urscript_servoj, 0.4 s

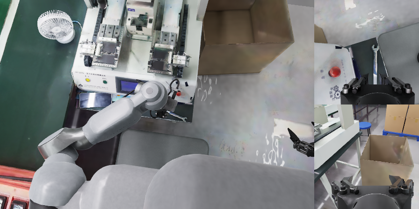R joints 84 -73 -86 117 4 -30 -79, 301 -447 244, 75 32 -57, 39 -92 0, 89. L joints 44 -65 19 -105 53 35 82, 331 11 50, 7 -26 -96, -96 23 -13, 27. Camera 107 33 1102, 23 3 -97, 15 -99 0
servoj([1.4623, -1.2807, -1.5011, 2.0339, 0.0742, -0.5193, -1.3783]) # right
rq_move(0) # right
servoj([0.7637, -1.1407, 0.3316, -1.8316, 0.9165, 0.6058, 1.4296]) # left
rq_move(179) # left

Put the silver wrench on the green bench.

servoj([0.7927, -1.1825, 0.3500, -1.7414, 0.9184, 0.5737, 1.3493]) # left
rq_move(181) # left
